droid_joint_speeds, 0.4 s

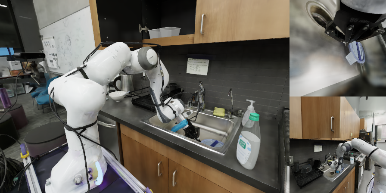R joints 8 61 -16 -93 -59 143 48, 639 -187 14, 8 -70 -71, 4 -71 71, 0. Camera -157 -500 597, 67 68 -31, 70 -71 -4

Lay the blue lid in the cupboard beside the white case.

[0.07, -0.02, 0.00, 0.01, -0.01, -0.13, 0.03, 0.66]
